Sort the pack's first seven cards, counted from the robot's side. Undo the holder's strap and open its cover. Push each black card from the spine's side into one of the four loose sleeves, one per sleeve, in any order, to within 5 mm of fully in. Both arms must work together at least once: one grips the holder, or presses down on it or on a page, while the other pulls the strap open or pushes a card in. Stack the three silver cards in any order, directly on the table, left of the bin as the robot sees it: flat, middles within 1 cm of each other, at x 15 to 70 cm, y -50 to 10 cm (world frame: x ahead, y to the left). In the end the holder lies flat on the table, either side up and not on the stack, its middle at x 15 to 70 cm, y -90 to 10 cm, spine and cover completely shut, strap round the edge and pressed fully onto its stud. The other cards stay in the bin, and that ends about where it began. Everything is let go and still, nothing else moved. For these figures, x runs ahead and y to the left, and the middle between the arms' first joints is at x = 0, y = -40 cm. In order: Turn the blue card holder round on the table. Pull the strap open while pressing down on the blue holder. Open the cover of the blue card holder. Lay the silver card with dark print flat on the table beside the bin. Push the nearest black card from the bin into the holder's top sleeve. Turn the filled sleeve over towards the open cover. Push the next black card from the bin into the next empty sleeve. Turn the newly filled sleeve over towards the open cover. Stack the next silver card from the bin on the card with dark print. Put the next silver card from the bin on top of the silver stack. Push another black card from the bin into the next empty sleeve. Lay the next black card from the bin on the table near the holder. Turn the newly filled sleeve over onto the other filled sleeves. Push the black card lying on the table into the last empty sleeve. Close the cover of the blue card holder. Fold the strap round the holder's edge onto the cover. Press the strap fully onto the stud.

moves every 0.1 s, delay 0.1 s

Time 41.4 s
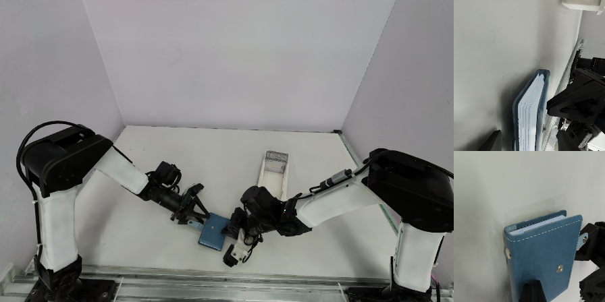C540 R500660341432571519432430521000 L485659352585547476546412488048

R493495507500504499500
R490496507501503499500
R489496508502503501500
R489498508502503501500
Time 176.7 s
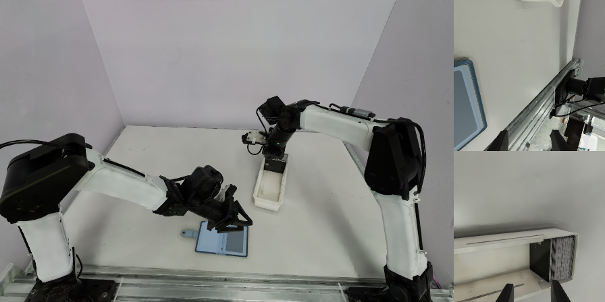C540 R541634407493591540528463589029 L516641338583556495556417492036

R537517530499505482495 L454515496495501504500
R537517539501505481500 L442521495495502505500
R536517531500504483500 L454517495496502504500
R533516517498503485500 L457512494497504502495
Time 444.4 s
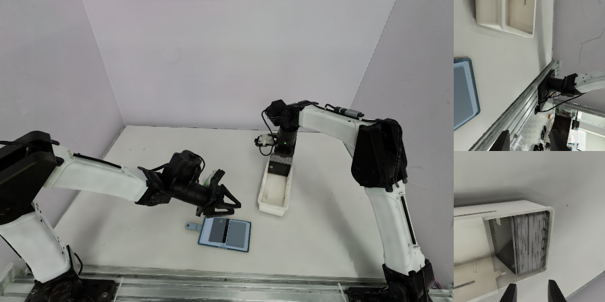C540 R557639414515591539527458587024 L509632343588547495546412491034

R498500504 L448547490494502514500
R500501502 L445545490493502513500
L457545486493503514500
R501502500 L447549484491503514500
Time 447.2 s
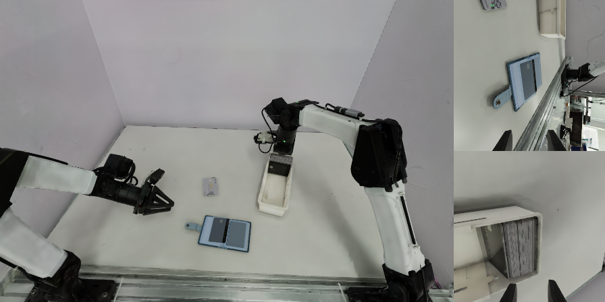C540 R556639416514590541528457586024 L460643353590544500544412481030

L490529468480502505500
L491526470482501505500
L493519473484501504500
L495511479488501503500
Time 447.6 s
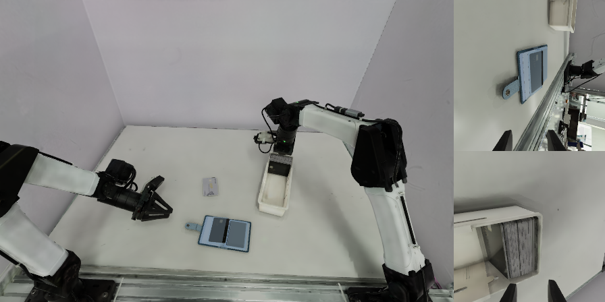C540 R556639416514590541528457586024 L458649348588547494546412489030

L497505487491500502500
L498503491493500502500
L499502494495500501500
L499501496497500501500
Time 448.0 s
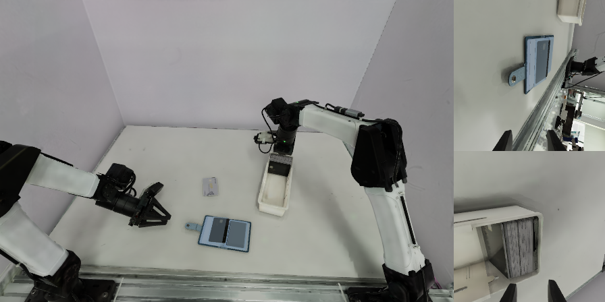C540 R556639416514590541528457586024 L457650345587548491547412494030

hold
hold
hold
L501499502
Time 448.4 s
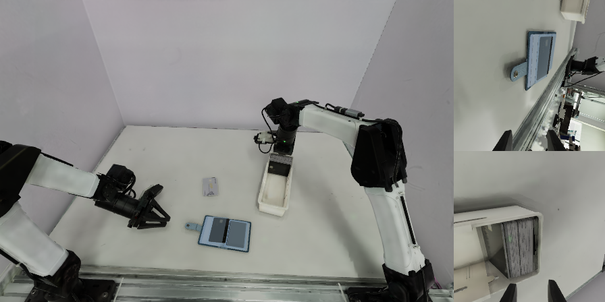C540 R556639416514590540528457586024 L457650344587548490548412496030

L501499502
L501499502
L501499502
L500499502
L501499502
L501499502
hold
L500499502
hold
R501510499
R501519498
R500526497
R499521499
R497513504504499502500
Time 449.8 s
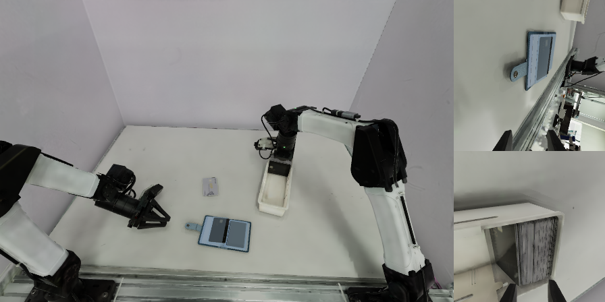C540 R558647413516592537527460588024 L457650345587548490548412496030

R496508507505499502500
R496503507504500502500
R496501507504500502500
R497503506504500502500
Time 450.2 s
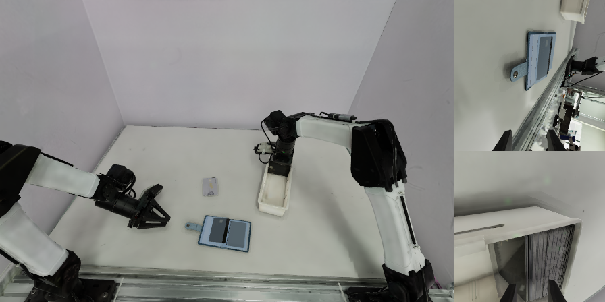C540 R557650414515591538527459587024 L457650345587548490548412496030

R498506505503500502500
R499506504
R499503505
R499502506
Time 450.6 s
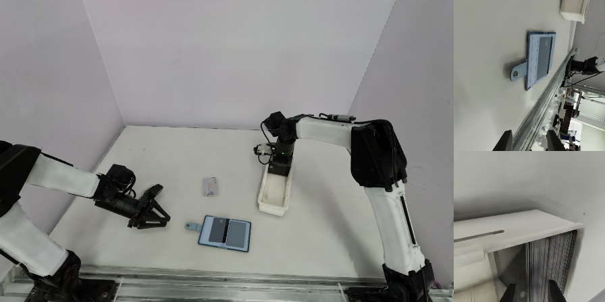C540 R557651414514591539527458587024 L457650345587548490548412496030

R499503506
R500503506
R500503505
R500503505
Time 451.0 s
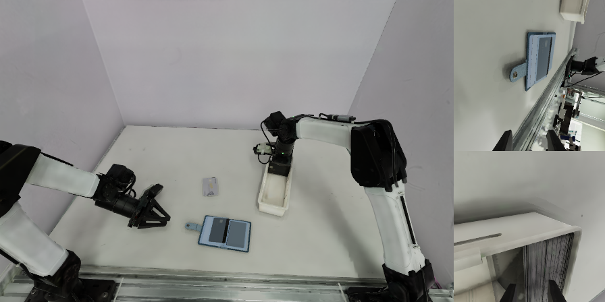C540 R557652414514591539527458587024 L457650345587548490548412496030

R500502505
R500502505
R500502505
R500502504
R501501503
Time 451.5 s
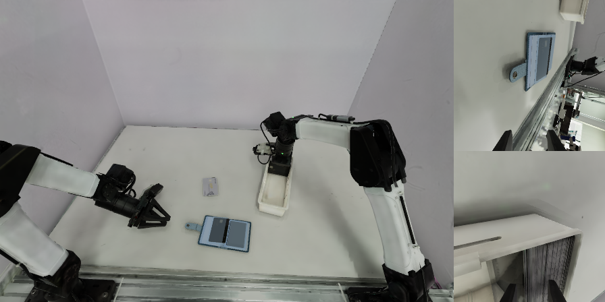C540 R556652415513591540527458587024 L457650345587548490548412496030

R501500502
hold
hold
hold
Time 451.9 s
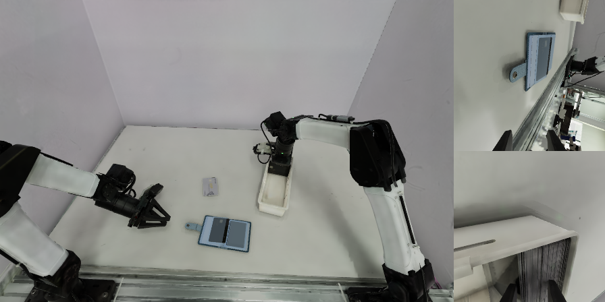C540 R557652416513590541527457586024 L457650345587548490548412496030

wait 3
R500499499500500499495
R500498499500500499495
R500496499500500499490
R500495500500500499493
R500494500500500499490
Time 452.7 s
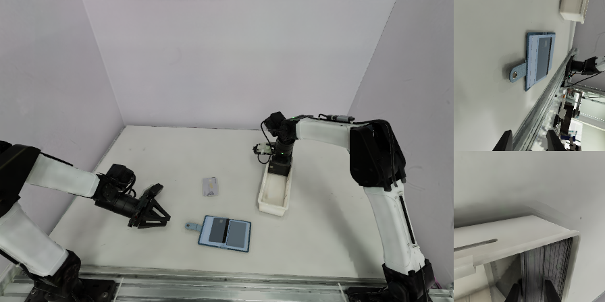C540 R557652415513591540527458586013 L457650345587548490548412496030

R500494501501500499494
R500494501501500499488
R500495501501500499492
R500495501
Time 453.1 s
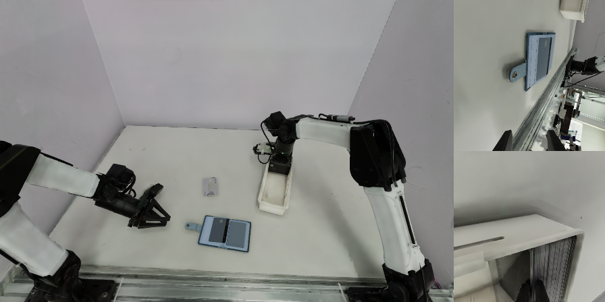C540 R557652415513591540527458587002 L457650345587548490548412496030

R500495501
R500495501
R500495501
R500495501
R501495502
R501495502
R501496502
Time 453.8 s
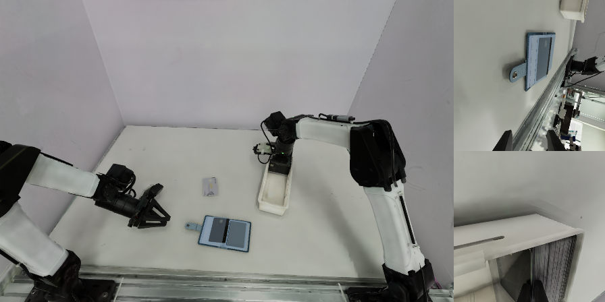C540 R557651415513591540527458586002 L457650345587548490548412495030

R501497501
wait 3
R500498499498500501499
R499496498495500502499
R499494496494500502499
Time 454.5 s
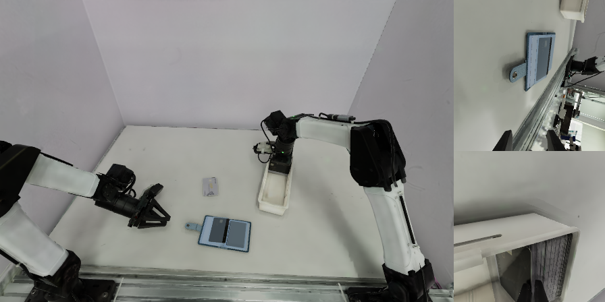C540 R557650416514590540527457586002 L457650345587548490548412495030

R498496494492500503499
R499499491491500503499
R499498491492500503499
R499490491495500502499
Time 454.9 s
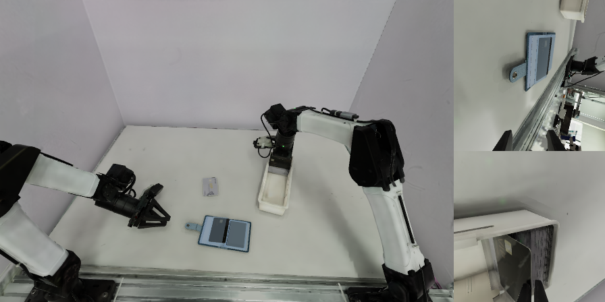C540 R556644416514591538527459587002 L457650345587548490548412495030

R498482491498500502499
R497471489501500501499
R495460488504500501499
R497463489504501501499
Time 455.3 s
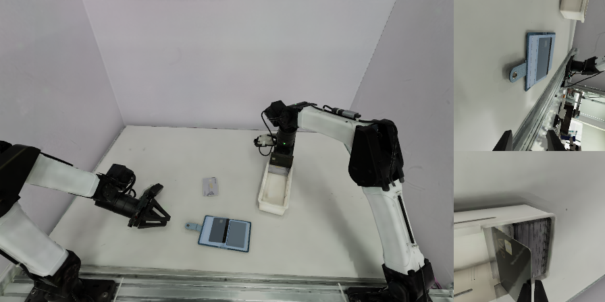C540 R557640415515591538526459588002 L457650345587548490548412495030

R497467491503501502499
R498476493502501503499
R497485495501501503499
R496489495501501504499
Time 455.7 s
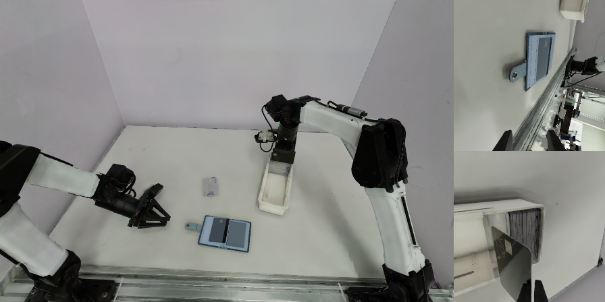C540 R557636414517590539525458587002 L457650345587548490548412495030

R496489496501501504499
R495489497502500504499
R495491497501500504499
R495495497
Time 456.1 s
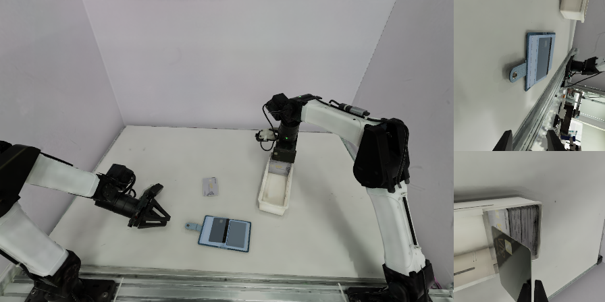C540 R557632414516590541527456586002 L457650345587548490548412495030

R496502497
R497507498
R498507498
R499507499
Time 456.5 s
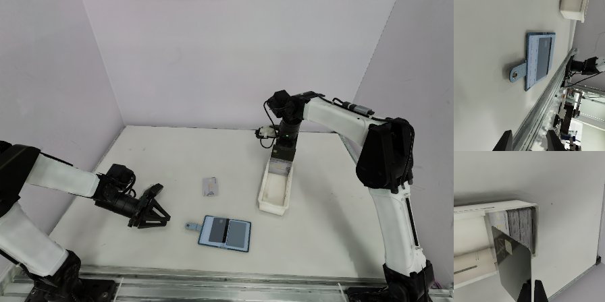C540 R556631413513590541528457586002 L457650345587548490548412495030

R500506499
R501506500
R501506500
R501506500
R501505500
R501505500
R501504501
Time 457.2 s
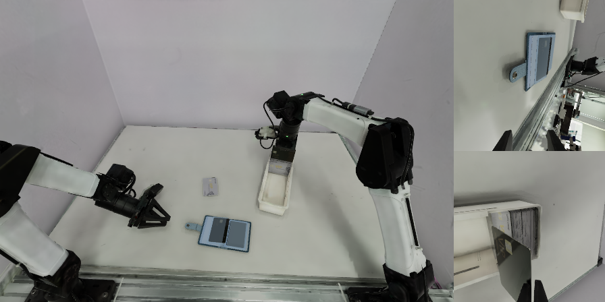C540 R556632413513590541528457586002 L457650345587548490548412495030

R500503501
R500502501
R500502501
R500502501
R500502501
R499502488497506504499
R497501475494511509499
R496501463492516514499
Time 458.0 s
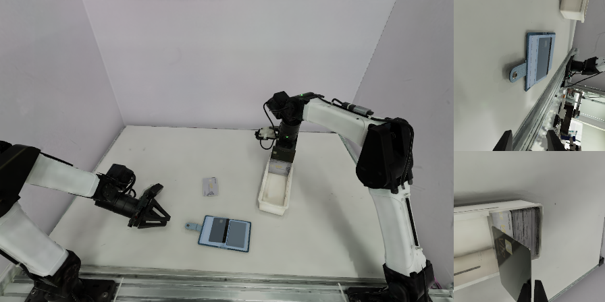C540 R556636410513592536533462586002 L457650345587548490548412495030

R494494455491519517499
R493482453492520519499
R493480452492521521499
R493483452491522521499
